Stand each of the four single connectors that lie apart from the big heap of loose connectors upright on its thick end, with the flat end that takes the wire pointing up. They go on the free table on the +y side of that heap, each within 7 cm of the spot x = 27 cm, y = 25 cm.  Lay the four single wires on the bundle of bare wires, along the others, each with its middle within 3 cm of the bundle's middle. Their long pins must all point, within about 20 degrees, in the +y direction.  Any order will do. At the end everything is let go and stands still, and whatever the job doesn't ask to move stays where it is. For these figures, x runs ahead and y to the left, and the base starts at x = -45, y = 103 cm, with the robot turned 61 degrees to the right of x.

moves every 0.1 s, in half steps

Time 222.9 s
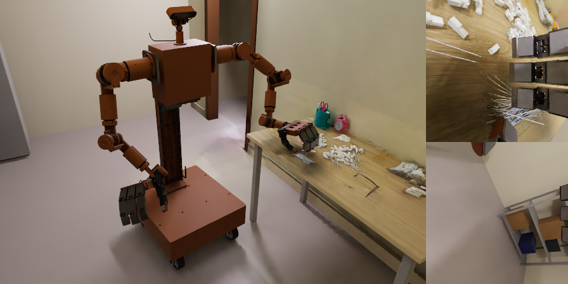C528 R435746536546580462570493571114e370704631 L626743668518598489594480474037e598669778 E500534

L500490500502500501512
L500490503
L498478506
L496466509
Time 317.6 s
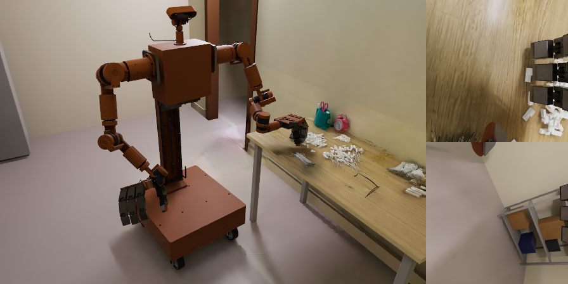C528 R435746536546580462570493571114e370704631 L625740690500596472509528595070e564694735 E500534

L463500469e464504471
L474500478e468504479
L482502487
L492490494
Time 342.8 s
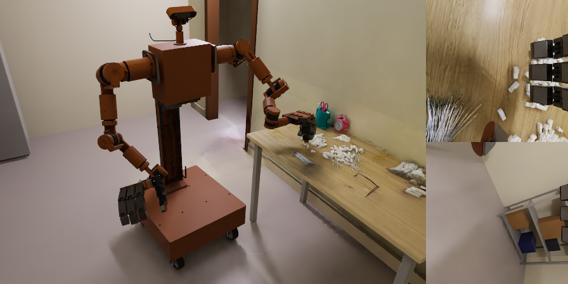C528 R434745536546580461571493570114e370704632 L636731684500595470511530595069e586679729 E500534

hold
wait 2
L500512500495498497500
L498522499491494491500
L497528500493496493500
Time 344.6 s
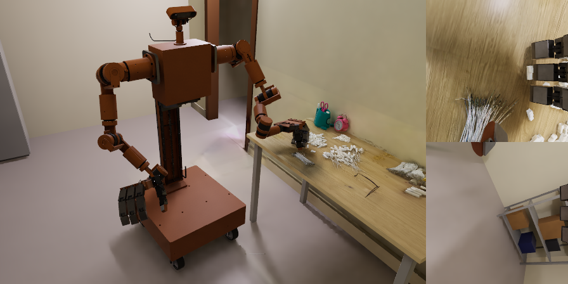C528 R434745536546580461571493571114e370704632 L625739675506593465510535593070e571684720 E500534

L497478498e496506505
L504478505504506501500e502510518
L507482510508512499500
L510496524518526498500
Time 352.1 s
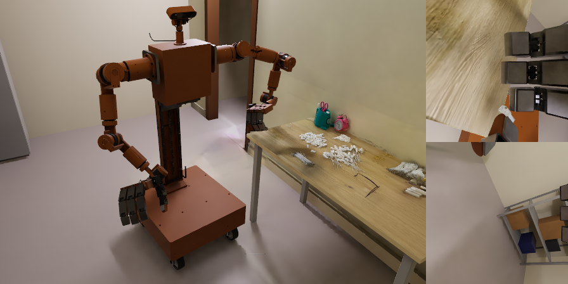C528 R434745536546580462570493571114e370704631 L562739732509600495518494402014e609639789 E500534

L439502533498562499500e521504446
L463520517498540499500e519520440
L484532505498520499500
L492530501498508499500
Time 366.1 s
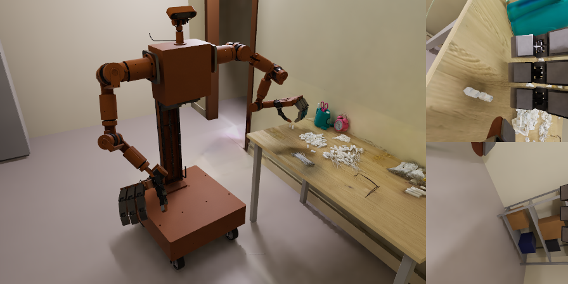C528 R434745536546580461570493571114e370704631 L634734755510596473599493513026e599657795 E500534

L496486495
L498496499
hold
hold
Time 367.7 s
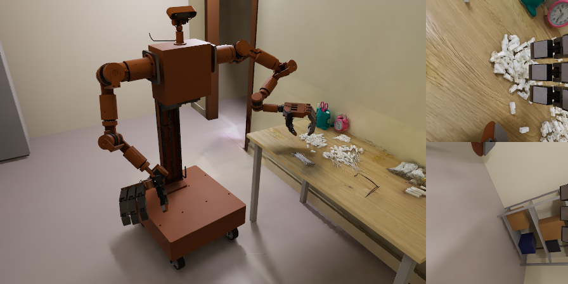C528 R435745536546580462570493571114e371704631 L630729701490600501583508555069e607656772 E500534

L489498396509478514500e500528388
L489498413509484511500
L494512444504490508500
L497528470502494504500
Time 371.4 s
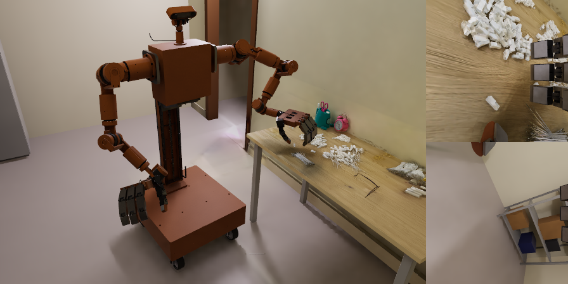C528 R434745536546580461571493571114e370704632 L624739694506600507600494498069e611649774 E500534

hold
hold
hold
hold
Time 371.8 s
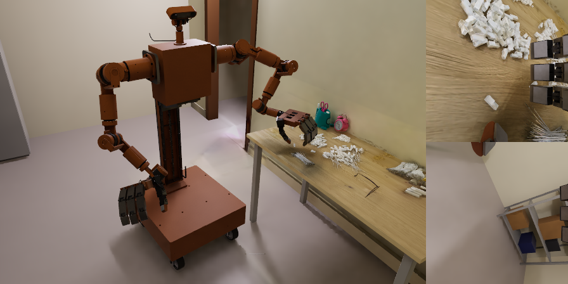C528 R434745536546580461571493571114e370704632 L624739694506600507600494497069e611649775 E500534

L500500500500500500460
L500500500500500500460
hold
L500500500500500500493
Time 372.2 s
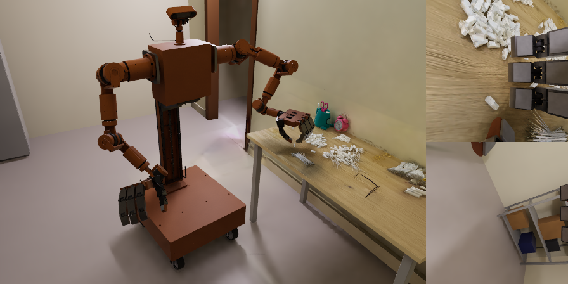C528 R434745536546580461571493571114e370704632 L624739694506600507600494496025e611648774 E500534

hold
hold
hold
hold
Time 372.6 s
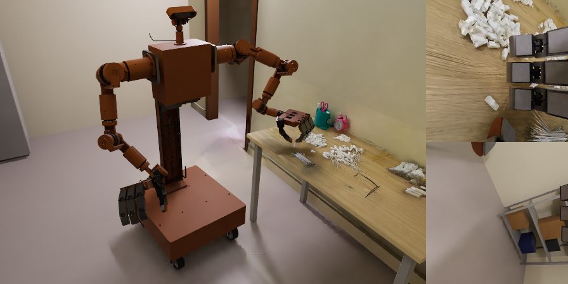C528 R434745536546580461571493571114e370704632 L624739694506600507600494496024e611649774 E500534

hold
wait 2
L505512504500496500500
L511524508500494500500
L511534513503494500500
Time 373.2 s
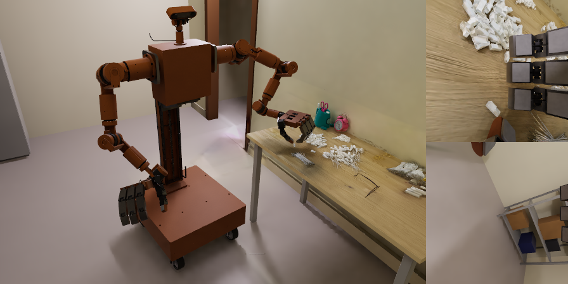C528 R434745536546580461571493571114e370704632 L626742695507599507600493499023e610651774 E500534

L511538513503494500500
L507532507
L502524501
L498512499
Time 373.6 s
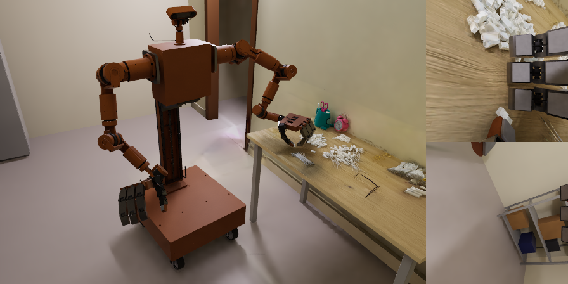C528 R434745536546580461571493571114e370704632 L628747697507599508600493502023e609655772 E500534

hold
hold
hold
L499502502500500500491
L500504500500500500491
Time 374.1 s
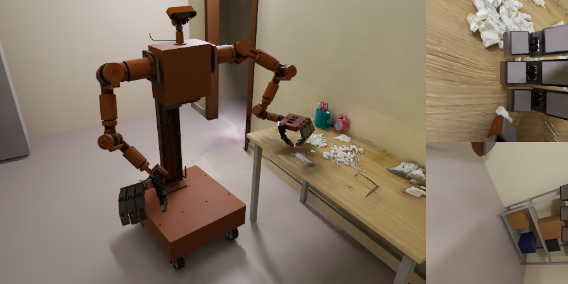C528 R434745536546580461571493571114e370704632 L627748696507599508600493502014e609655772 E500534

hold
hold
L500492503
L500484503
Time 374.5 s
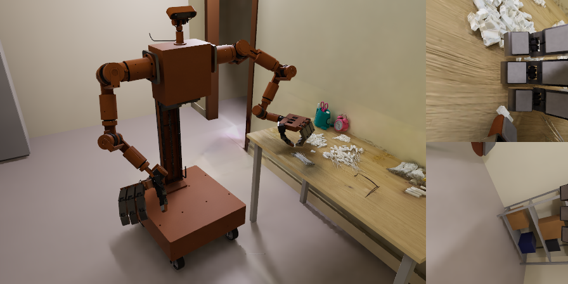C528 R434745536546580461571493571114e370704632 L627747697507599508600493501014e609654772 E500534

L500472500
L501464498
L503472500
L503482500
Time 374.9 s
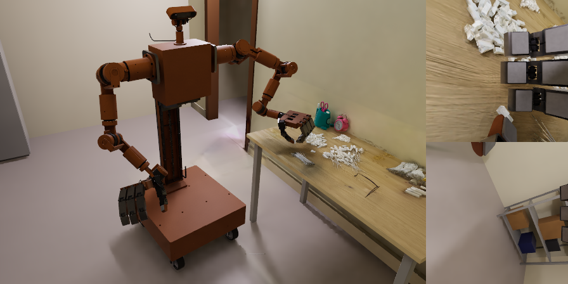C528 R434745536546580461571493571114e370704632 L627742697507599508600493502014e610651774 E500534

L500492500
hold
hold
hold
L489498505500506500500
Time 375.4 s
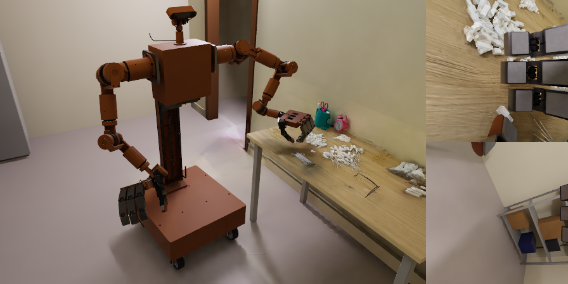C528 R434745536546580461571493571114e370704632 L627741697507599508600493501014e610650775 E500534

L480498510500514500500
L455494524500530500500
L434492537500544500500
L416490548500558500500
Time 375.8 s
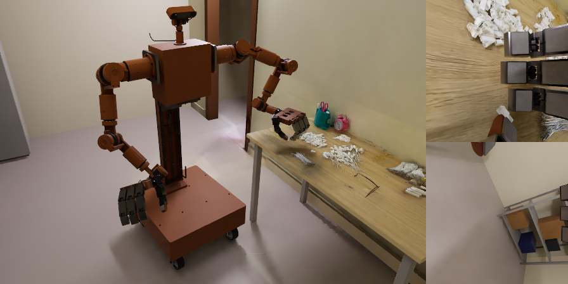C528 R434745536546580461571493570114e370704632 L616739702508600505597494475014e611645779 E500534

L404490554501566498500
L399490555501568498500
L399492555500568500500
L399494555498568499500
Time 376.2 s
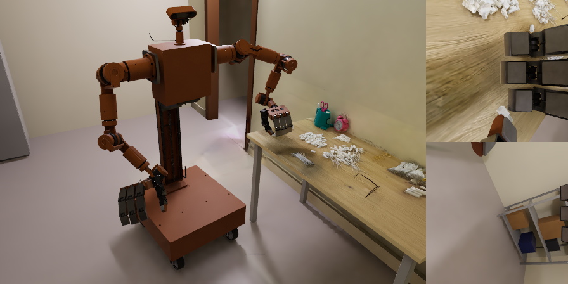C528 R434745536546580461571493571114e370704632 L594739714510600502573494432014e612639782 E500534

L399494555500570497500
L396496556501570498500
L397498554498568499500
L399500551497568500500
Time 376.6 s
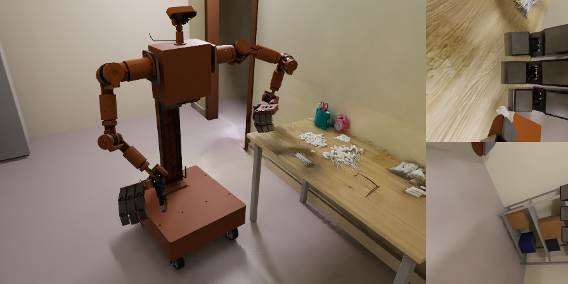C528 R434745536546580461571493571114e370704632 L570738728510599496525494403014e614637779 E500534

L401502552500568500500
L418504542500556500500
L433506535500546500500
L459520520500528500500
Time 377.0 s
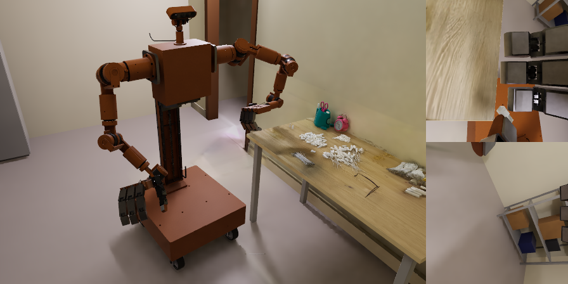C528 R434745536546580461571493571114e370704632 L556740735508599493492494401014e615639772 E500534

L483534507500512500500
L493532503
L496522502
L499512502e498514482
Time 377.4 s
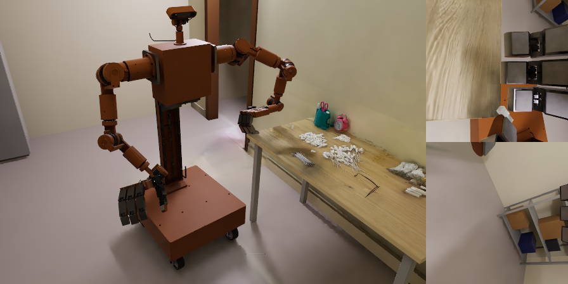C528 R434745536546580461571493571114e370704632 L555745735508599493491494401014e614644769 E500534

Le502506484
hold
hold
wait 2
L502506497500496500500
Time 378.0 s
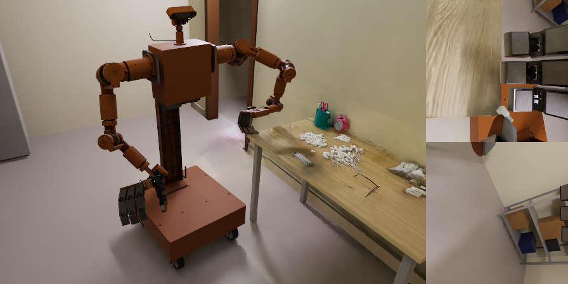C528 R434745536546580461571493571114e370704632 L555746736508599493491494401014e614645767 E500534

L505514496500492500500
L504516498
L500514500
L500508500
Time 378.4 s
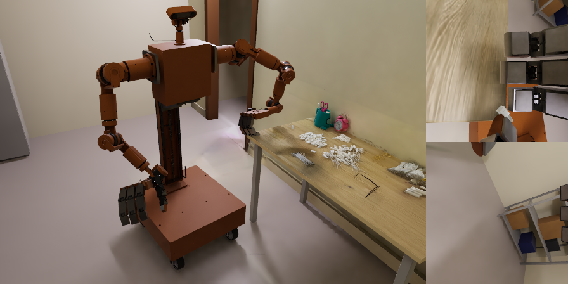C528 R434745536546580461571493571114e370704632 L556748735508599493494494400014e613647767 E500534

hold
hold
hold
L500502500498500499513
L500502500498500499513
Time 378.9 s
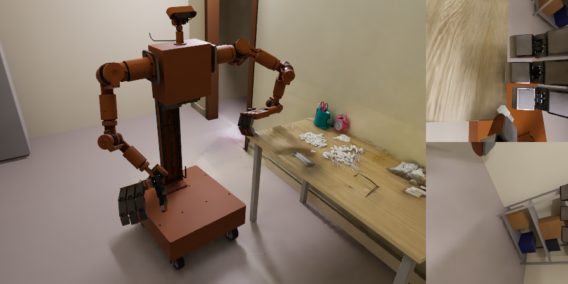C528 R434745536546580461571493571114e370704632 L556748735508599493494493400025e613648767 E500534

hold
hold
hold
hold
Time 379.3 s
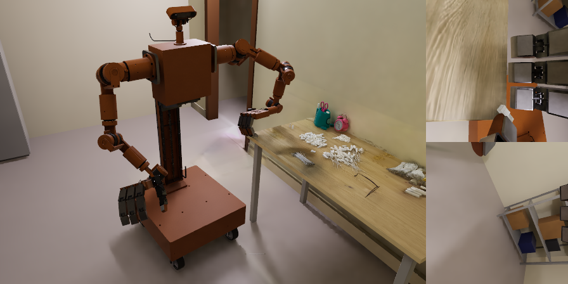C528 R434745536546580461571493571114e370704632 L556748735508599493494493400026e613647767 E500534

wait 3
L500488500
L502478501
L499478502499502492500
L495482504494504484500
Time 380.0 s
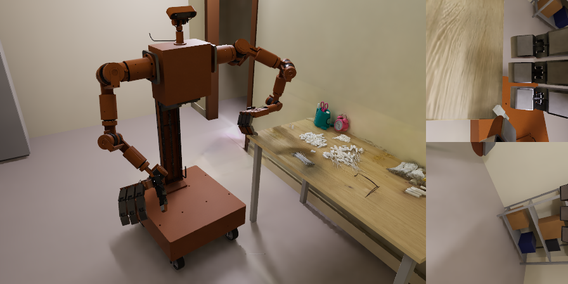C528 R434745536546580461571493571114e370704632 L555745735512599491493492401026e615642769 E500534

L484488506488508462500
L477494505482510443500
L471498509477512432500e502440541
L472502512476512424500e495464545
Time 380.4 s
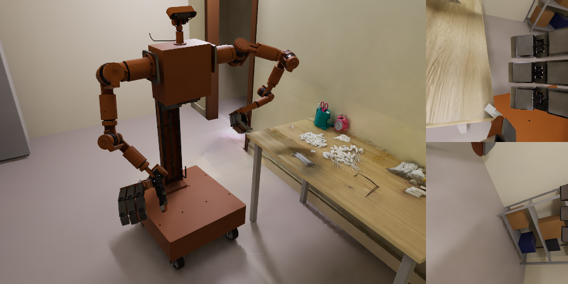C528 R434745536546580461571493570114e370704632 L551744736553581473479481404026e615632778 E500534

L471510513477508422500
L475520514478506425500
L476524523484502437500
L475524521487502446500
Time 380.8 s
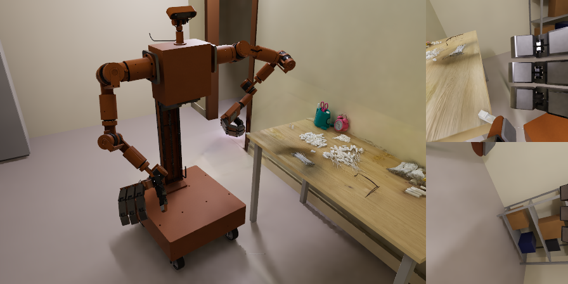C528 R434745536546580461571493571114e370704632 L547746735583537458464478409026e610636790 E500534

L490522517493500465500
L505520513498498482500
L517510500499500492500
L518506496
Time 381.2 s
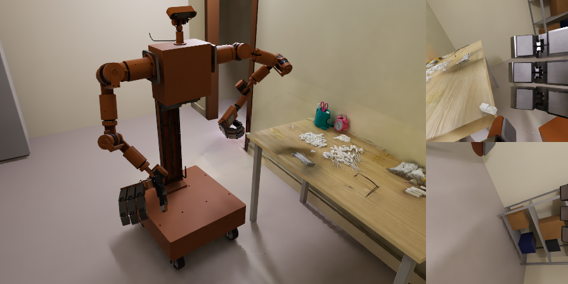C528 R434745536546580462570493571114e370704631 L548749737587526458462481409026e606642794 E500534

L510502497
hold
hold
hold
L511500498501496498500
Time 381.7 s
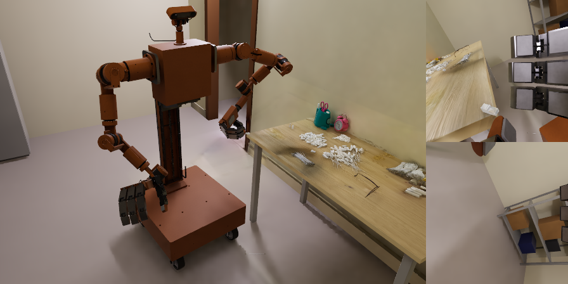C528 R435745536546580462570493571114e370704631 L549749737587525458462481409026e607641793 E500534

L521500495503492500500
L524502495503494500500
L521502495
L512502497
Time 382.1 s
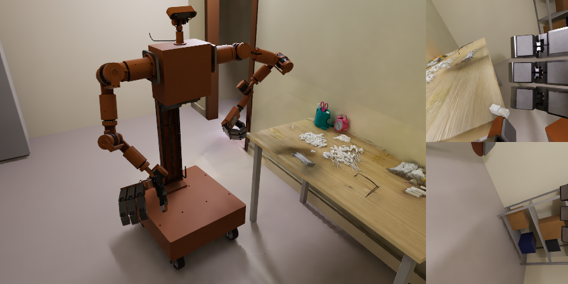C528 R435745536546580462570493571114e370704631 L553750736589526462465483408026e607640793 E500534

L504500498
hold
hold
L500500500500500500488
L500500500500500500488
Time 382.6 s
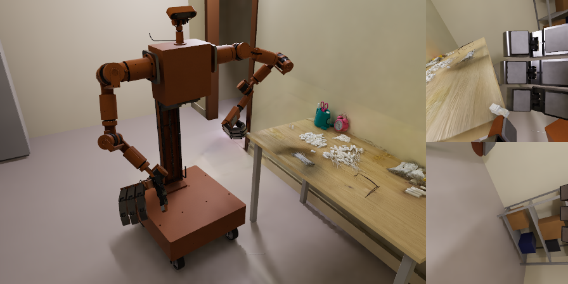C528 R435745536546580462570493571114e370704631 L553750736589526461465483408014e607639793 E500534

hold
hold
hold
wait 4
L500484500
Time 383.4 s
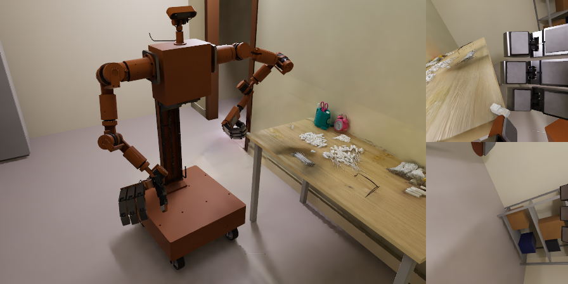C528 R435745536546580462570493571114e370704631 L554749736589526461465483408013e607639794 E500534

L500470500
L500468500
L500472500
L500484500
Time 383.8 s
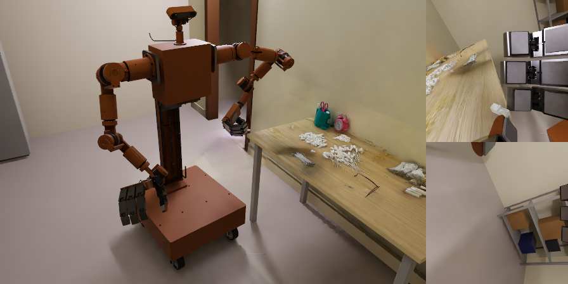C528 R435745536546580462570493571114e370704631 L554744736589525462465483408013e608634795 E500534

L501496498
hold
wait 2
L502490501
L503478502499498502500
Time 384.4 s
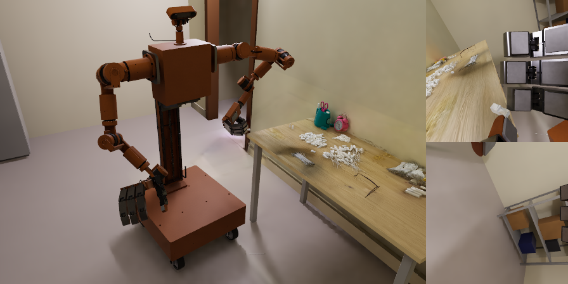C528 R435745536546580462570493571114e370704631 L554742736589525461465483408013e608632795 E500534

L528478505491486513500
L551480507482476524500
L582474510471466536500
L601470514463456547500
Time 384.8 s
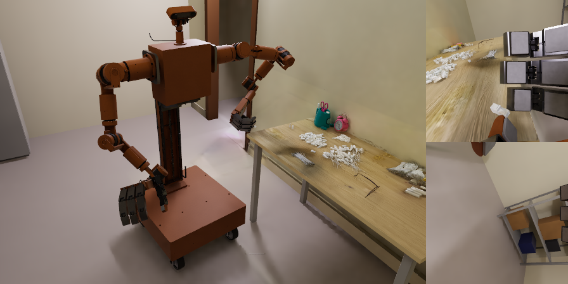C528 R435745536546580462570493571114e370704631 L567738739588542476492464407013e608631795 E500534

L613470515461452551500
L616472517461448554500
L616476520461448554500
L616480520461448554500
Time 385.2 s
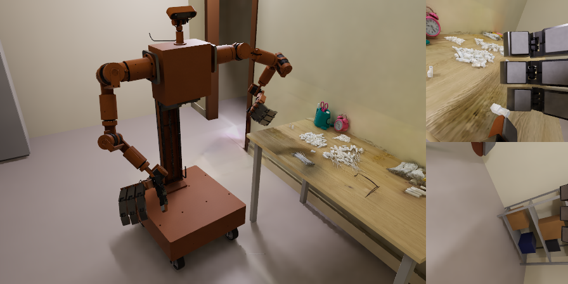C528 R435745536546580462570493571114e370704631 L592732742571570491543447427013e607642793 E500534

L618486521461446554500
L620490522463446552500
L620496522463446552500
L621500523463444552500
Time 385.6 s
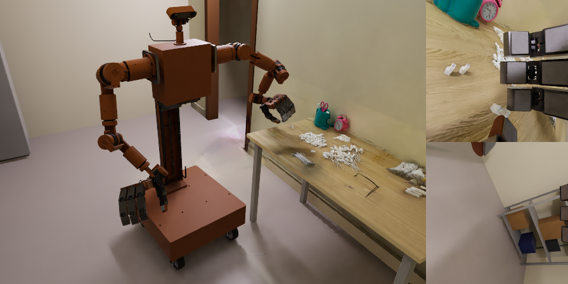C528 R435745536546580462570493571114e370704631 L616731746538592490585461466013e603652792 E500534

L620504522465446549500
L617506523466448547500
L596508520472456539500
L577510516479464532500
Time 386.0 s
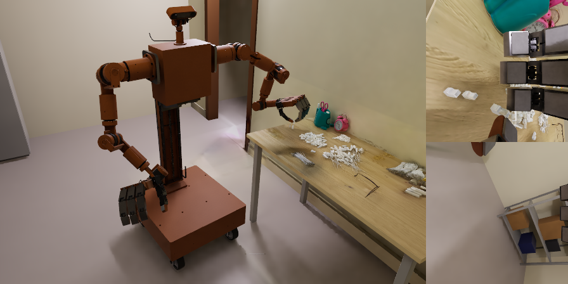C528 R435745536546580462570493571114e370704631 L637733750512596476599488504013e601655792 E500534

L545526510489480519500
L521540505495492506500
L504536498
L498528499
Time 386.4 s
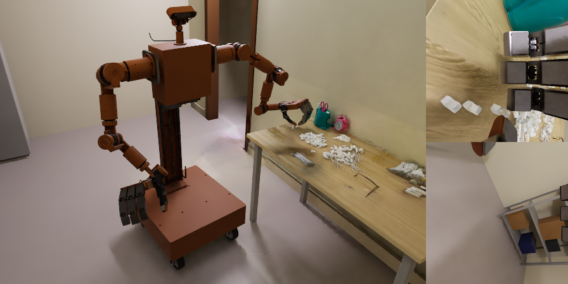C528 R435745536546580462570493571114e370704631 L642739751508596473599495510013e599659791 E500534

L500514500
L499504502
hold
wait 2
L498506499500498500500
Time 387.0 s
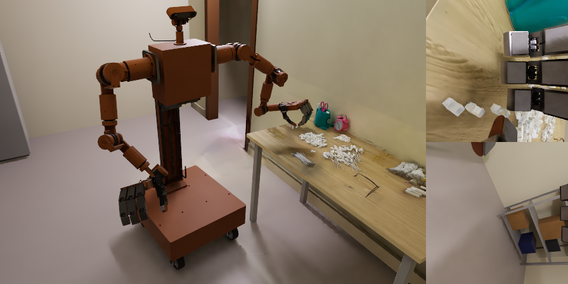C528 R435745536546580462570493571114e370704631 L642740751508596473599495511013e598661791 E500534

L494512498
L491514499501498498500
L493514500
L496512499
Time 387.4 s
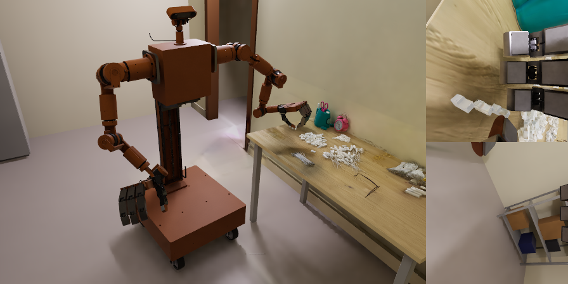C528 R435745536546580462570493571114e370704631 L640743751509596474599494512013e597663790 E500534

L498510499
L500506500
hold
hold
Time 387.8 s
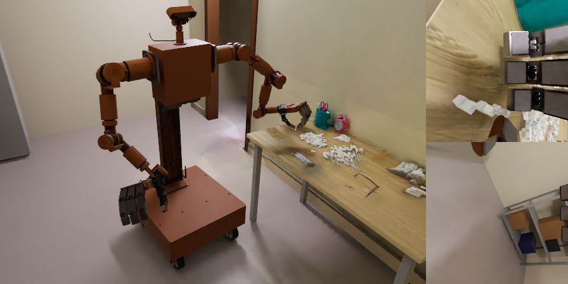C528 R435745536546580462570493571114e370704631 L640744751509596473599494512013e596665790 E500534

hold
L500500500500500500514
L500500500500500500514
hold
hold
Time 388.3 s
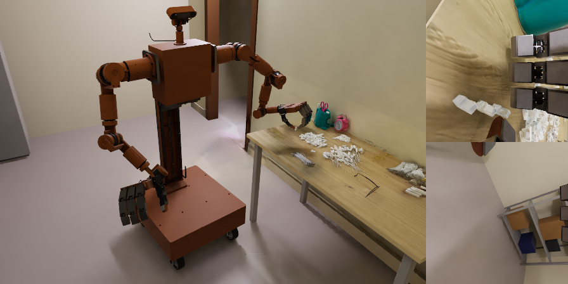C528 R435745536546580462570493571114e370704631 L640744751509596473599494512026e596665790 E500534

hold
hold
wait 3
L497486500
L497474500
